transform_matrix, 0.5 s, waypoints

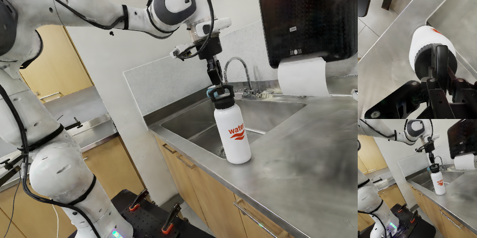R 447 -280 519, 0 -1 -100, 93 36 0, 17. Camera -63 -576 659, 66 69 -31, 60 -73 -33
matrix: -0.364 0.932 0.000 0.447 0.931 0.364 -0.007 -0.280 -0.007 -0.003 -1.000 0.519; gripper: 0.017

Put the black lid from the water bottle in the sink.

matrix: -0.363 0.932 -0.005 0.447 0.932 0.363 -0.001 -0.280 0.001 -0.005 -1.000 0.567; gripper: 0.000
